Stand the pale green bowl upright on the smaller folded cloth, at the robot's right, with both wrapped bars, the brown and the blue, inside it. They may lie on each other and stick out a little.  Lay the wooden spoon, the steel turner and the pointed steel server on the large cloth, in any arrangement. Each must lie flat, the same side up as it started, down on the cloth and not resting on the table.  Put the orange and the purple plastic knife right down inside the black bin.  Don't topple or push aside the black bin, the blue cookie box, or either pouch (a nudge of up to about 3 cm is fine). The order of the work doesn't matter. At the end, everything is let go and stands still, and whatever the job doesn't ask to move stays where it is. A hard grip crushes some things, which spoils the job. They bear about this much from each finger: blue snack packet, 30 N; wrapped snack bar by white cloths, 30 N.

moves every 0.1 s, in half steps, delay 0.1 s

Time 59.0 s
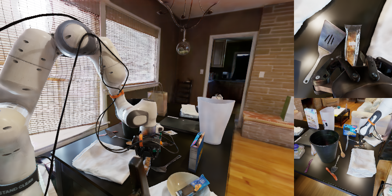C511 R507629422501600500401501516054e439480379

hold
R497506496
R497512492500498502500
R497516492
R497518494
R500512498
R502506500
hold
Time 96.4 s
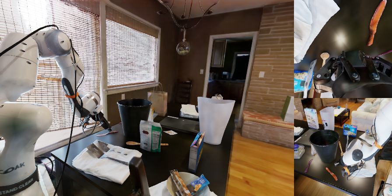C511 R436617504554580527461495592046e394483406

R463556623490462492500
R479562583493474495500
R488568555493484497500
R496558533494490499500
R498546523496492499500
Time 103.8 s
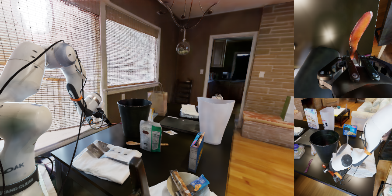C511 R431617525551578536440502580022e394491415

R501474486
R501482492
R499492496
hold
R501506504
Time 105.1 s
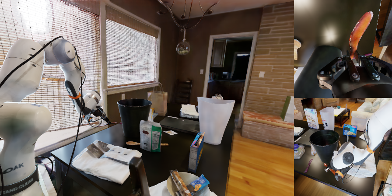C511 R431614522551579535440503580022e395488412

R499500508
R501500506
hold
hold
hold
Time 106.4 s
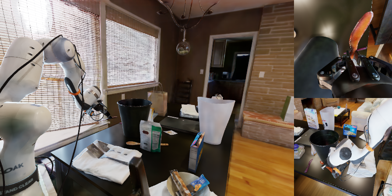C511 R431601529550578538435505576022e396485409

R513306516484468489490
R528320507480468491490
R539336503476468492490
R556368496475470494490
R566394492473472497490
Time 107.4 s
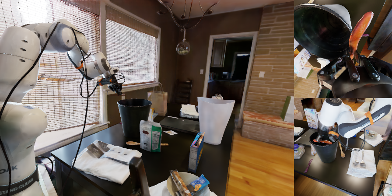C511 R453556531540587531415522547022e406476396

R601574494458474516490
R593604499459474520490
R586620505461474519490
R573634509465476521490
R563640509467478518490
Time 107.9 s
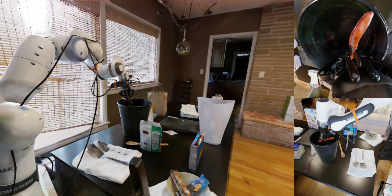C511 R472571526527596511407523529022e416486406

R548646509471478518490
R541650511473480517490
R530644511478484514490
R525636512482486513490
R517612513489490508490
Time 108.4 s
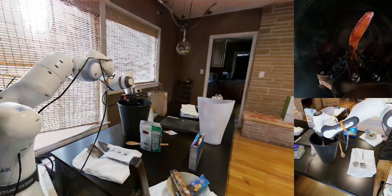C511 R481603524516599494403517515022e426507419

R510590512493492507490
R504560511497494505490
R502538510
R501522508
R501514506
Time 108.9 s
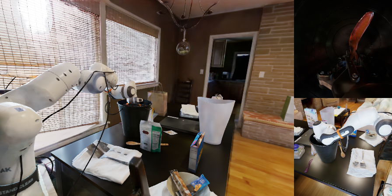C511 R482617525514599492402515512022e428519423

R503506506
R503502504
R503500504502498500516
R503498504502498500516
R503498504502498500516
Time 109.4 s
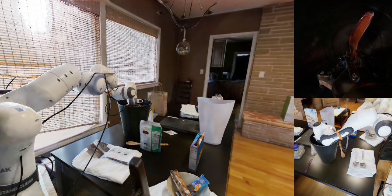C511 R482618525514599491402515512023e429521424

R503498504502498500515
R503498504502498500506
hold
hold
hold
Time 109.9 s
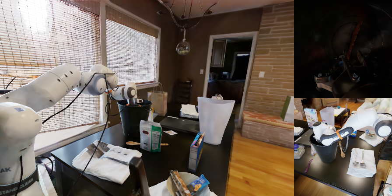C511 R482618526514599492402514512038e429521423

hold
hold
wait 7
R498482498
R498464498
R498430498502502500500
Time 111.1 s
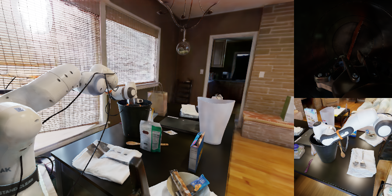C511 R482618526514599493402515511038e429520423

R498398498504504497500
R493366497505506495500
R488350492507510493500
R482342489508514488500
R476340490510516486500
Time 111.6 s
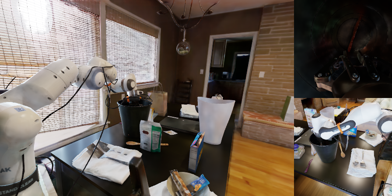C511 R484595531519598501403518514038e427511420

R467344496511518484539
R464350503513520481539
R456362516516524477537
R452372529520526474527
R445398547521526472517
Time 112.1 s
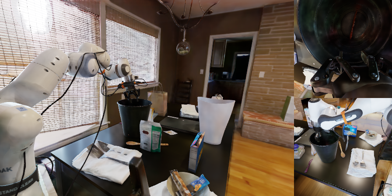C511 R478569536529595509407527524065e421499416

R442420561523526469508
R441456578525528469500
R440480592529528468500
R439516609533530470500
R439544621535530471500
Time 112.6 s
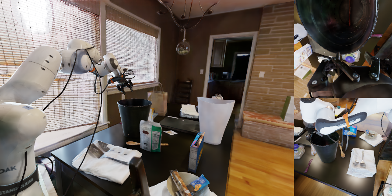C511 R466556548548586517417538541077e410498418

R447576622538530475500
R455596618542528476500
R468612605543526482500
R476620592546526485500
R489628573548524493500
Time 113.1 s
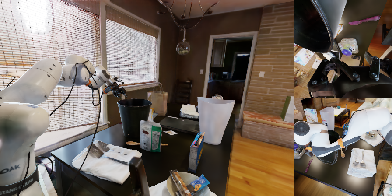C511 R455573566561575526430536562077e403515429

R495634560548524497500
R506646544550522505500
R512656530551522511500
R517654517550520515500
R521652506546518516500
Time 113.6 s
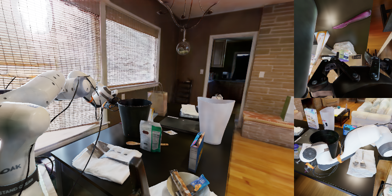C511 R455606574563567539440510579077e403533433

R518624501535514516500
R516600499529512513500
R507566503520508509500
R501544508515506503500
R496518513510502500500
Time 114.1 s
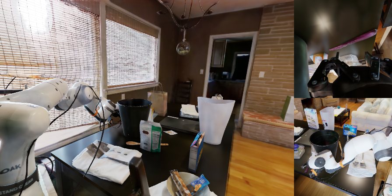C511 R459626572560566545445494583077e405543434

R495502515510502498500
R495494515508500499500
R497492515506502497500
R496492513506502497500
R496494511
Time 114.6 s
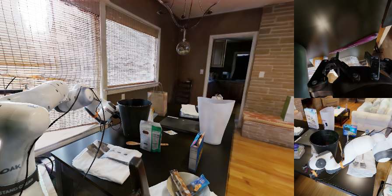C511 R458628573559566546445491583077e406546434

R498498509
R497500505
hold
hold
hold
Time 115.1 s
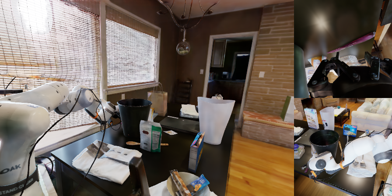C511 R458628574560564548445490583077e406548434

R502496498
R504498497
hold
hold
hold
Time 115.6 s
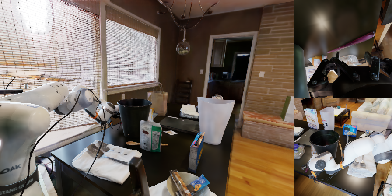C511 R458628574561564547446490583077e405548434

hold
R495508497
R491516496
R487524494
R482528493
R485528495
R489526496
R496522499
R498518500
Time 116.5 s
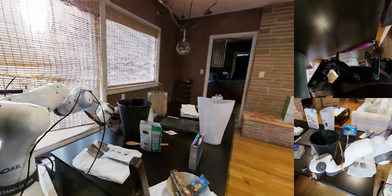C511 R456632573561565546446490584077e405550434

R498514502
R499510504
R499508504502498500492
R499506504502498500492
R498504502502500500485
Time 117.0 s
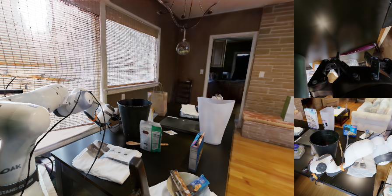C511 R456634573561564546446491584072e405551434

R498506502500500502492
R498504502500500502485
R496506501500500502492
R496504501500498502484
R496506501500498502492
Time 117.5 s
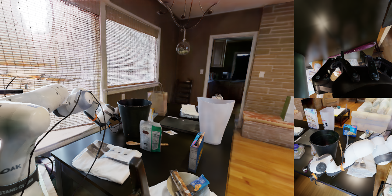C511 R456633573561564547446491584051e405551434

R496506501500498502485
R498506498500500502492
R498506498500500502484
R498506498500500502489
R497508496500500502465
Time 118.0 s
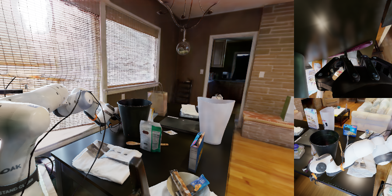C511 R456632573561564547446490584032e405551434

R497510496498500502471
R497510496498498502472
R495512495498498502482
R493490495498498502493
R491468496
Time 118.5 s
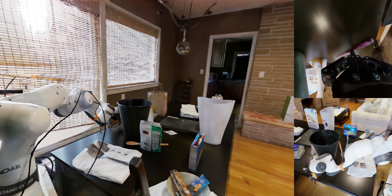C511 R457632574561563547446490584000e405550434

R489436494494496499500
R484408493489496496500
R482398491487494494500
R481402485482494493500
R484422481482496493500
